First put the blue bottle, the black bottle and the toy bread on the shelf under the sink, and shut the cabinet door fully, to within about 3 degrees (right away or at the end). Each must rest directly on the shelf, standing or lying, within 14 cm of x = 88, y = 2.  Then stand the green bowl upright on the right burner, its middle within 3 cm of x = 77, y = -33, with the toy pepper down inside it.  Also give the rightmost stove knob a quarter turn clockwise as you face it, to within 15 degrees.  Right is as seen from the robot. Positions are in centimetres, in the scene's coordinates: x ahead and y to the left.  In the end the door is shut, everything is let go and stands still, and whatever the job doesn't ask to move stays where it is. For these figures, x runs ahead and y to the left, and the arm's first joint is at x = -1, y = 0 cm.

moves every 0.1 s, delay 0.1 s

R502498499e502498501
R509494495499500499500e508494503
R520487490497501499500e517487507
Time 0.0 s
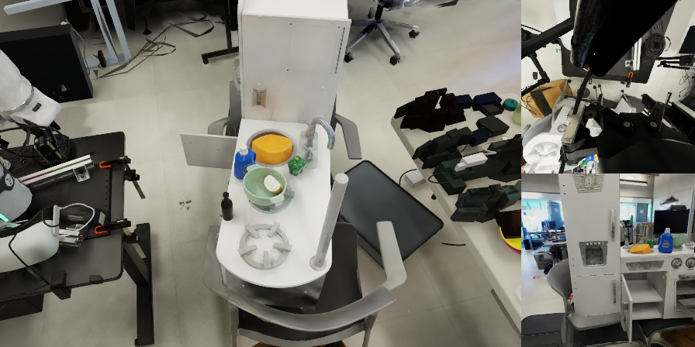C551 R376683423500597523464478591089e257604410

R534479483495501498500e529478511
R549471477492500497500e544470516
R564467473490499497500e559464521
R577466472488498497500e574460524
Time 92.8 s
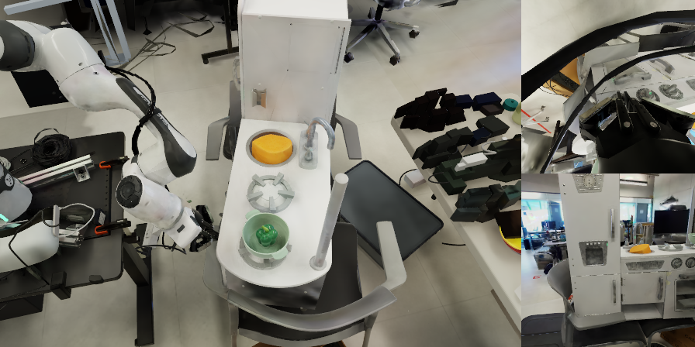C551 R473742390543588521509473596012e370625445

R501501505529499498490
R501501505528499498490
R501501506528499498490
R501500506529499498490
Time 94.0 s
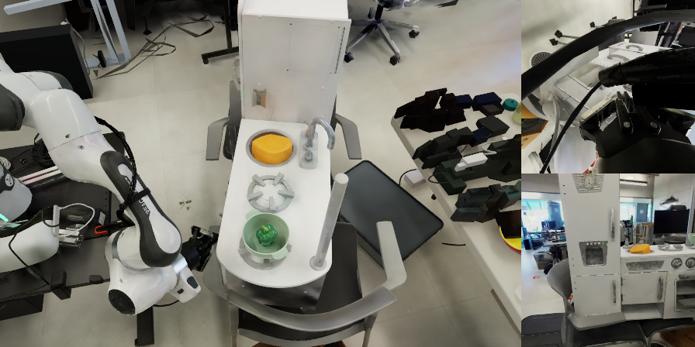C551 R473741390546552573504418556016e378635412

R500501506503500503511
R488500503502500503500
R477499499
R468493492
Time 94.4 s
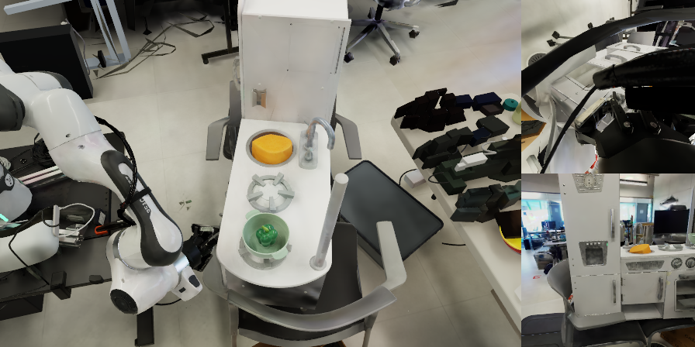C551 R473740391545550574504416555032e378635412

R462488488
R465484489
R469480487492498501533
R472478484484496503533
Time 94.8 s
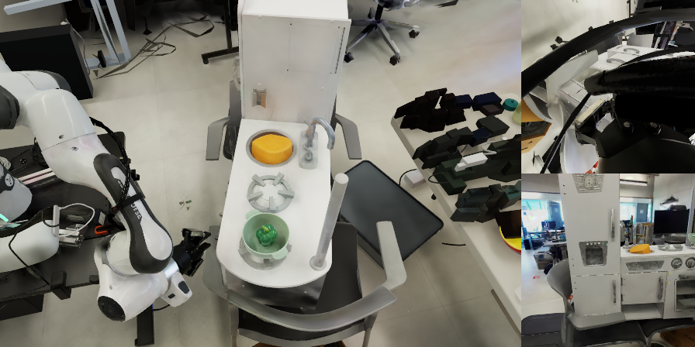C551 R467739387544551574507416554033e377632412

R477477483478495505531
R482478483474495506522
R486485491480497504513
R488492498487499503505
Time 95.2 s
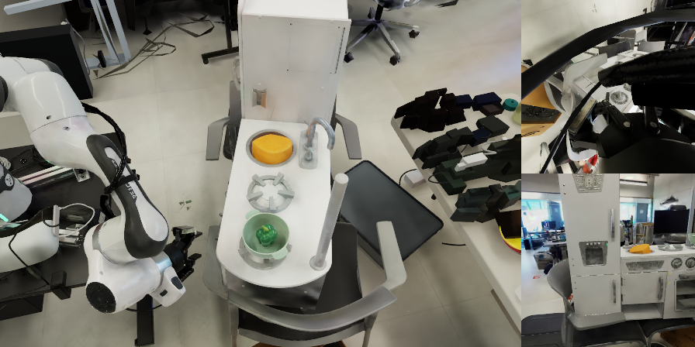C551 R463733380538566565506428569062e374627416

R487499501494500502500
R486503500496501502500
R487502498497501501500
R489500498497501501500
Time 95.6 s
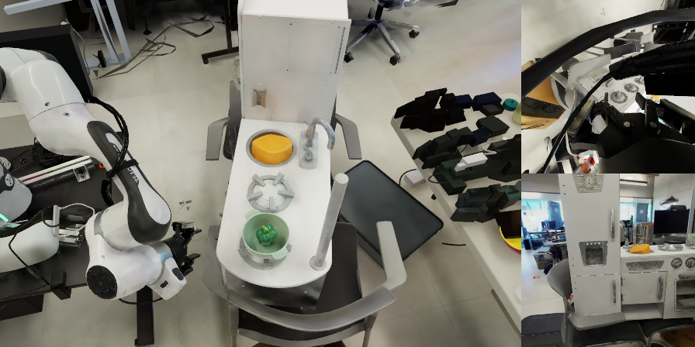C551 R463732380536570561506433574065e373624420

R492498501
R495496502
R497497502
R499498501
